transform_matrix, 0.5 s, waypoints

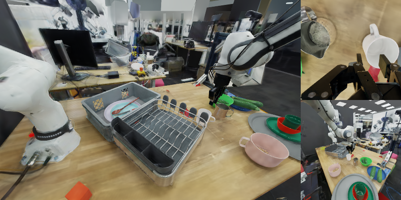R 625 68 143, -4 5 -100, -34 94 6, 33. Camera 193 573 520, 80 -25 -55, -28 -96 2
matrix: -0.940 -0.339 -0.039 0.625 -0.341 0.939 0.051 0.068 0.019 0.061 -0.998 0.143; gripper: 0.033

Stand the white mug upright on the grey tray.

matrix: -0.941 -0.338 -0.026 0.635 -0.339 0.939 0.052 0.074 0.007 0.058 -0.998 0.127; gripper: 0.034
